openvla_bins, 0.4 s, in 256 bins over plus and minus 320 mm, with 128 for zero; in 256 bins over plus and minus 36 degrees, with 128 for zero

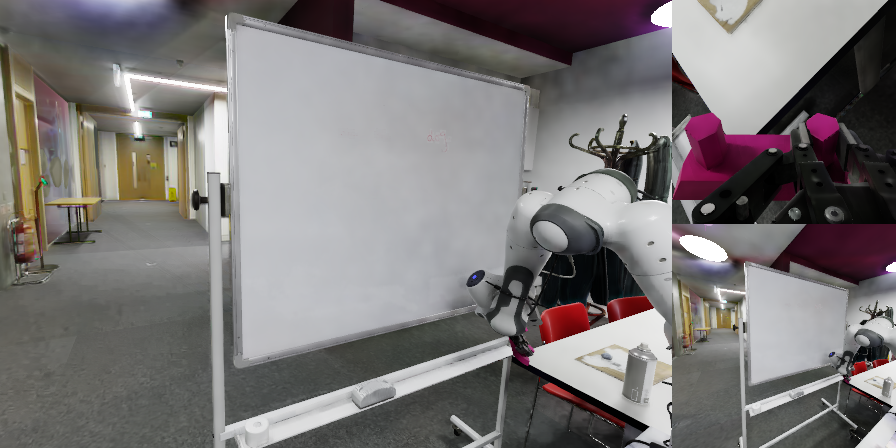R 636 415 1136, 62 74 27, -23 50 -84, 25. Camera 652, 4 -99 -14

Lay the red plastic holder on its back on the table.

146 131 130 105 102 82 0
